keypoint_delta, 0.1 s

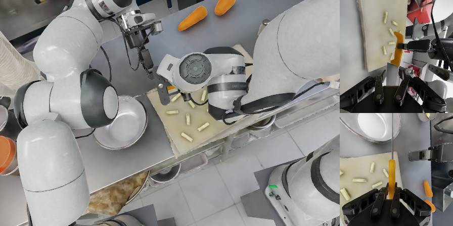R -67 740 435, -18 89 42, -20 -45 87, 21. L -172 709 460, 25 64 -72, 33 -76 -56, 56. Camera 886, -13 91 39, 99 14 0

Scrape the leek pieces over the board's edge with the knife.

R540491517502499493511523459 L493480485510523514485515521
